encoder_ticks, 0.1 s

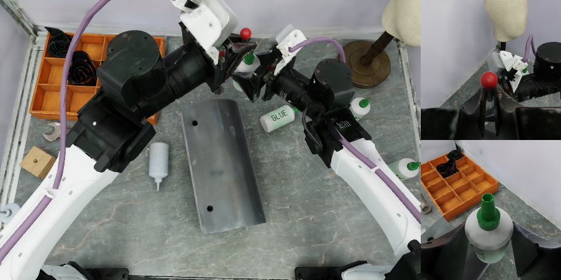R joints 17 94 68 19 -30 -3, 457 -72 276, 66 74 -11, 74 -67 -2, 50. L joints -37 98 104 -6 17 2, 400 -54 444, 58 -82 0, -82 -58 -3, 9. Camera 116 2 866, 29 0 -96, -1 -100 0
2246,3118,2819,2266,1712,2010,50,1627,3166,3235,1976,2246,2071,9

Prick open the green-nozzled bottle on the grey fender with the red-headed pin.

2238,3215,2869,2309,1714,2016,7,1627,3166,3235,1975,2246,2071,0
